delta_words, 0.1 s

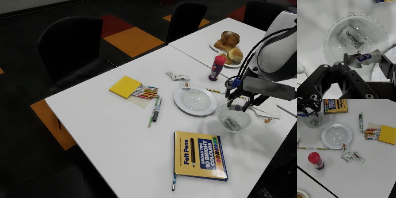R 367 499 488, -6 100 -1, -97 -6 25, 55. Camera 591, 6 70 71, 100 -8 0

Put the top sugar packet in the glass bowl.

R right 8 down 15 near 12 tipaway 1 ccw 1 tipleft 1 close 14
